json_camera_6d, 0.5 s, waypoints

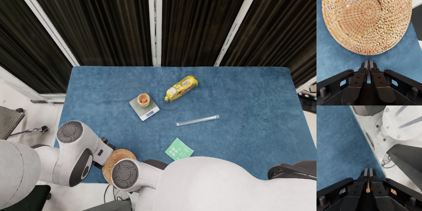R -79 297 759, 1 39 92, -48 81 -33, 1. L -251 216 800, -2 44 90, -49 78 -39, 1. Camera 843, -1 -40 -92
{"right": {"position": [-0.079, 0.297, 0.759], "rotation": [0.879, 0.436, -0.195, -0.477, 0.813, -0.334], "gripper": 0.001}, "left": {"position": [-0.251, 0.216, 0.800], "rotation": [0.873, 0.446, -0.198, -0.487, 0.779, -0.394], "gripper": 0.001}}

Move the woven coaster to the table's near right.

{"right": {"position": [-0.083, 0.304, 0.774], "rotation": [0.877, 0.439, -0.197, -0.481, 0.805, -0.346], "gripper": 0.000}, "left": {"position": [-0.249, 0.217, 0.812], "rotation": [0.873, 0.446, -0.200, -0.488, 0.776, -0.399], "gripper": 0.000}}
